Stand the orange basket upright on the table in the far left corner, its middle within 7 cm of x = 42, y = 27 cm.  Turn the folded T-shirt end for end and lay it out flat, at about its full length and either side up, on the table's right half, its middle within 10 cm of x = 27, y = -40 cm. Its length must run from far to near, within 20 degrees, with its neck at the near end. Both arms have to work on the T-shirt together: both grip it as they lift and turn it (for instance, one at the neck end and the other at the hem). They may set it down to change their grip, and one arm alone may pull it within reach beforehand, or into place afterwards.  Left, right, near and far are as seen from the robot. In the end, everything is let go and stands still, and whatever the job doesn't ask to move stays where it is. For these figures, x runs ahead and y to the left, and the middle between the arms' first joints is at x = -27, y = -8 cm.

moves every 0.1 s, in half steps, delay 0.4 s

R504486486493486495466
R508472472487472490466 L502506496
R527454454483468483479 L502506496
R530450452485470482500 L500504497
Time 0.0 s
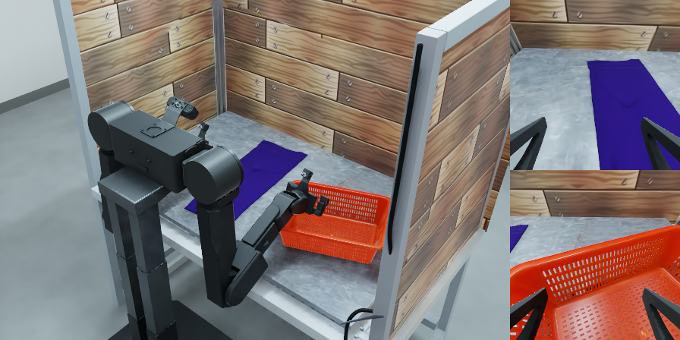C534 R553772609561535571576498436099e488783510 L465770682561533572577497437099e382785599

R521456459485468482500 L502504499
R516458460484468484500 L502504499
R523464455483468483500 L499504498
R524468457486468483500
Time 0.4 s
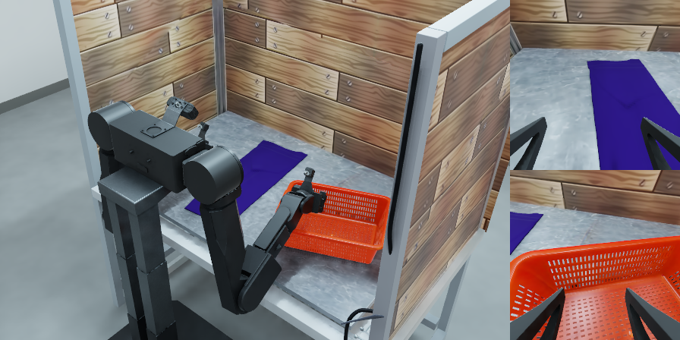C534 R553768605547540579587491452064e498779502 L465770682561533572577497437099e382785599

R527482454484470484500
R530496452481470487500
R532502450480470488500
R533506449480472488500
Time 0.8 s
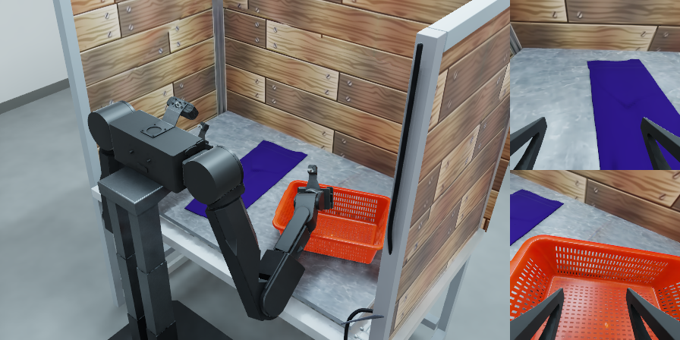C534 R554762598530544585595479477065e513768489 L465770682561533572577497437099e382785599

R532508448481472490500
R530510449481472490500
R532510448480472488500
R532508448481470490500
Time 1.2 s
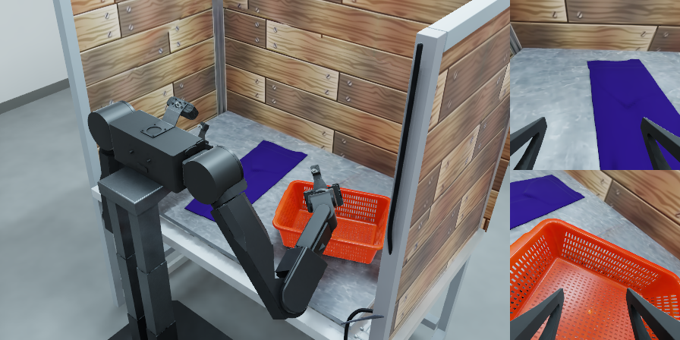C534 R557758590513550585595469504065e525753479 L465770682561533572577497437099e382785599

R533508449481470490500
R536508452481472487500
R530510454483472488500
R527508454482472491500
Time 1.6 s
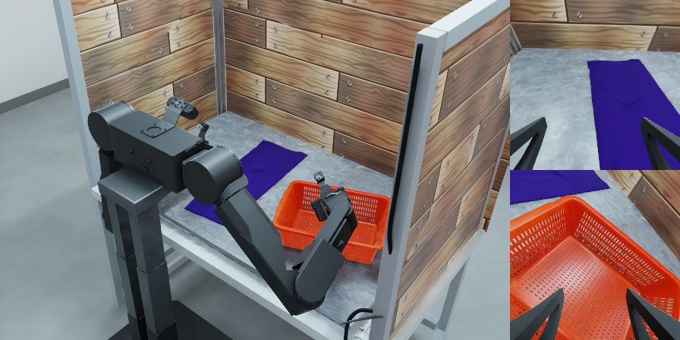C534 R559760580494560580587464534065e534738474 L465770682561533572577497437099e382785599

R530506454483472488500
R530504454483470488500e526456507
R525496461488470492500e531426497
R521502446480468488500
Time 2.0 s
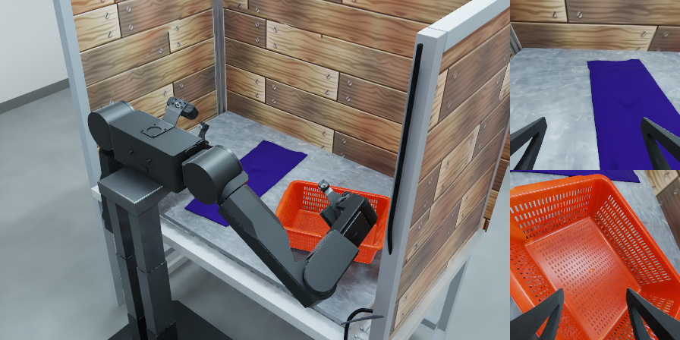C534 R562762572484569571575462554065e539731474 L465770682561533572577497437099e382785599

R513498456483470488500
R504506461483472488500e524400498
R502504467486476493500e517424502
R503504472488486495500
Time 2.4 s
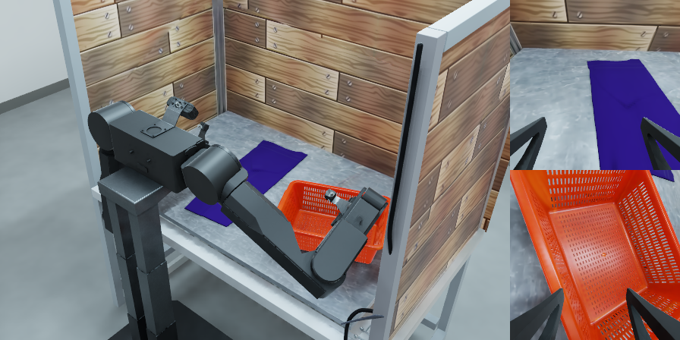C534 R567764564475577559558464573065e543723475 L465770682561533572577497437099e382785599

R502500483493490498500
R500502482493488498500
R506498479492490494500
R508496478492490494500
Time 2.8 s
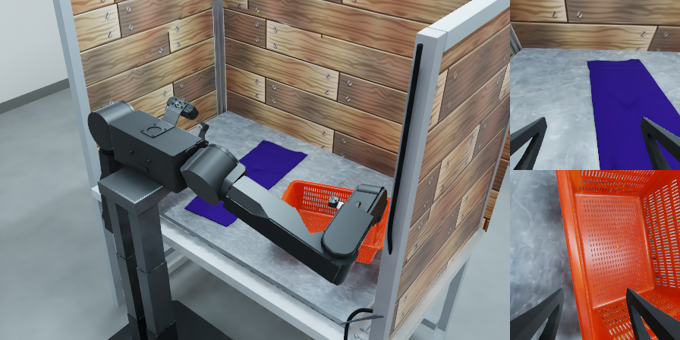C534 R569765557471583547542467585065e548707475 L465770682561533572577497437099e382785599

R503498479493488495500
R503498482493488495500
R502498483495492497500
R499494493
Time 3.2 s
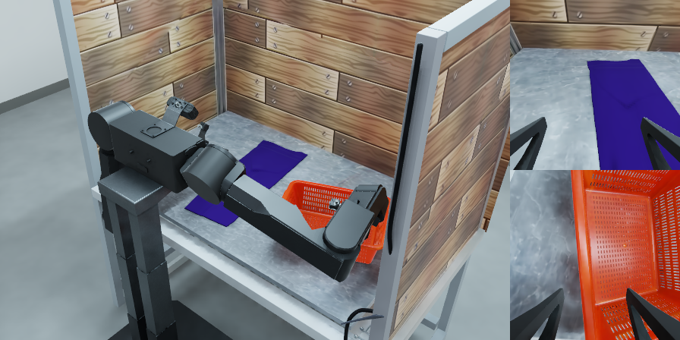C534 R570766555469585542535469588065e549704476 L465770682561533572577497437099e382785599

R498496491
R499496493
R499496493
R499496493
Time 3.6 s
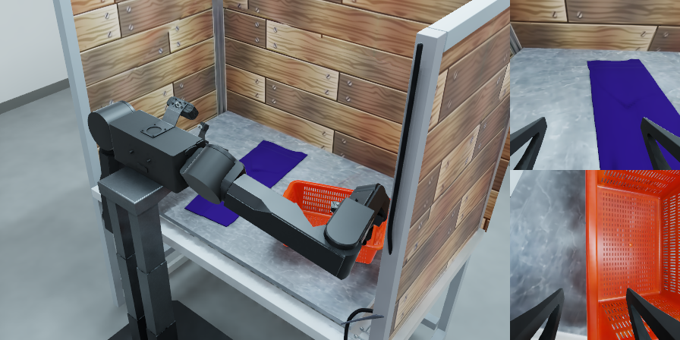C534 R571767553469587538529471591065e549702476 L465770682561533572577497437099e382785599

R501496494
R500496497
hold
hold
hold
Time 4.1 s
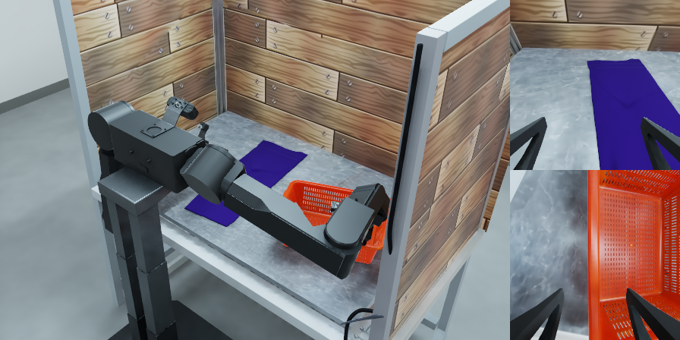C534 R570766552469587538529471591065e549702476 L465770682561533572577497437099e382785599

hold
R505526506
R507548512
R503556516
R498544517499504506500
R499540511498504504500
R503538510
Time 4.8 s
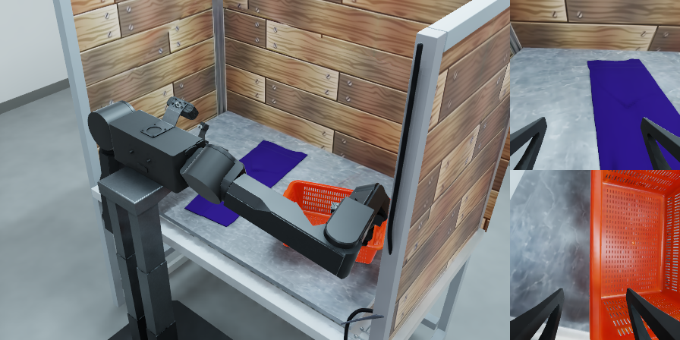C534 R572768552471588536527471592065e549702476 L465770682561533572577497437099e382785599

R502540512
R499536511
R499532508
R501530507
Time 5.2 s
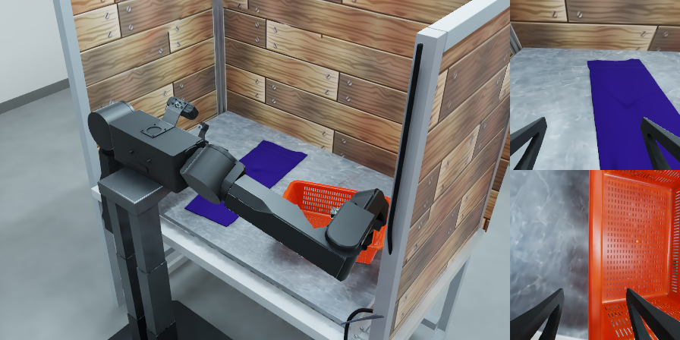C534 R572773553471589536528472592065e550706478 L465770682561533572577497437099e382785599

R499532508
R498532510
R498530510
R498522507
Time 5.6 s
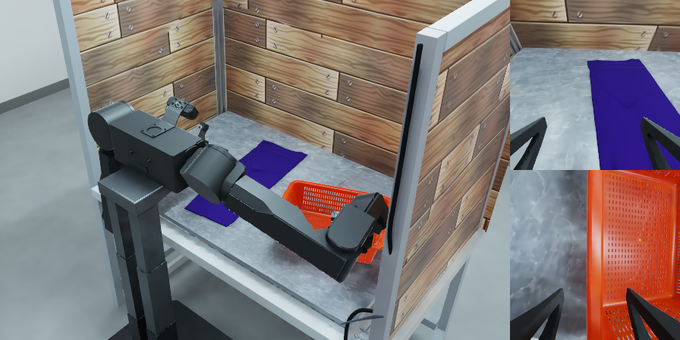C534 R573777554470588536528472592065e550708479 L465770682561533572577497437099e382785599

R497518505
R497514505
R497514505
R497514505
